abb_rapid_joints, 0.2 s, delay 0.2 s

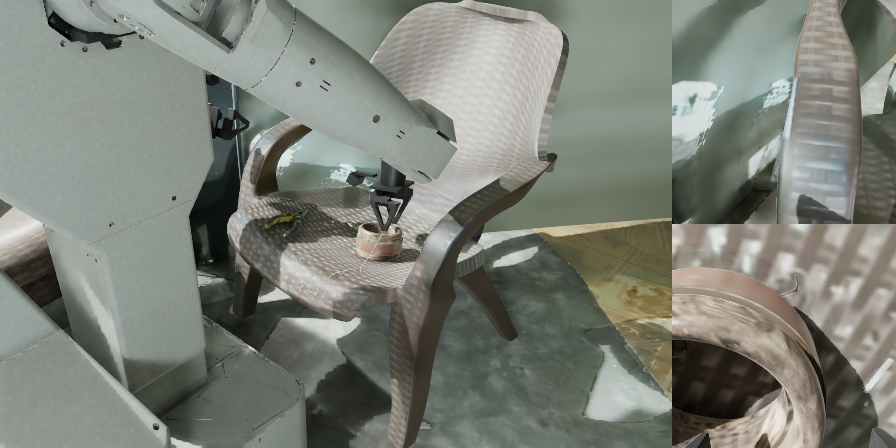R joints -50 -23 76 62 27 -25 83, 584 -103 81, -21 -11 -97, 95 23 -23, 59. L joints -31 3 4 -126 4 25 0, 448 255 272, 94 2 -33, 2 -100 0, 89. Camera -414 -837 808, 64 57 -51, 67 -75 0
T_ROB_R: MoveAbsJ [-49.6,-22.8,75.6,61.9,27.2,-24.9,83.3], vmax, fine, tool0;
T_ROB_R: g_MoveTo 58.6;
T_ROB_L: MoveAbsJ [-30.7,3.0,3.9,-126.4,4.3,25.3,0.3], vmax, fine, tool0;
T_ROB_L: g_MoveTo 89.2;

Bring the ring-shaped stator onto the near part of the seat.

T_ROB_R: MoveAbsJ [-47.3,-21.6,75.4,58.4,27.1,-23.4,79.4], vmax, fine, tool0;
T_ROB_R: g_MoveTo 60.1;
